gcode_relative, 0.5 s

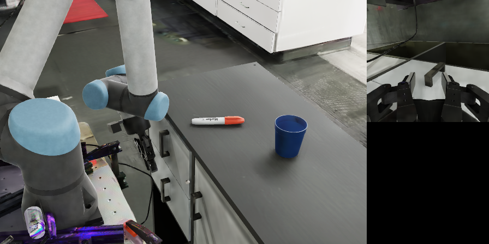R 294 268 167, 11 -51 -85, 9 86 -51, 42. Camera -57 -726 1023, 35 76 -56, 91 -42 0

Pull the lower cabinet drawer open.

G91 G1 X4.4 Y-7.6 Z-13.6 A-0.1 B-1.1 C0.2 S41.3
